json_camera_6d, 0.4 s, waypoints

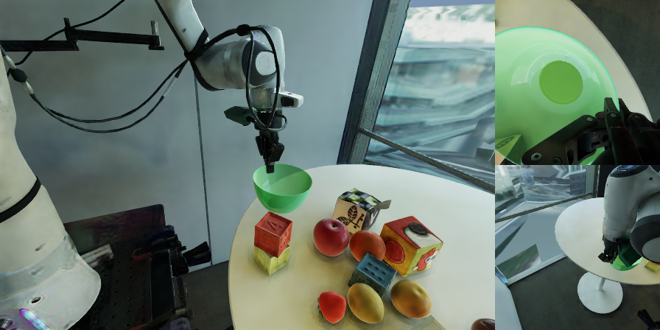R 61 9 662, 4 94 34, -37 -30 88, 4. Camera 429, 2 -87 -48
{"arm": {"position": [0.061, 0.009, 0.662], "rotation": [-0.929, 0.165, -0.332, -0.368, -0.303, 0.879], "gripper": 0.004}}

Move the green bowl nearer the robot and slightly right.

{"arm": {"position": [0.019, 0.025, 0.632], "rotation": [-0.928, 0.159, -0.336, -0.370, -0.309, 0.876], "gripper": 0.000}}
